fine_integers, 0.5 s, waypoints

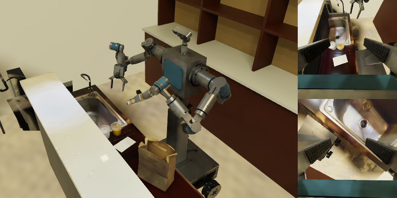R 331 -406 186, 22 6 -97, 61 -79 9, 93. L 430 28 356, -5 -74 -67, -100 7 0, 92. Base. Camera 1179 1310 1393, -46 -68 -56, -83 56 0
33081,-40592,18564,29316,10181,3535,9264,42980,2799,35613,16488,-17805,7408,9244,0,0,0

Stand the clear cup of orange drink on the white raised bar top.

34348,-39133,17859,29479,10066,4135,9264,42985,2821,35611,16487,-17813,7413,9244,321,-3,0
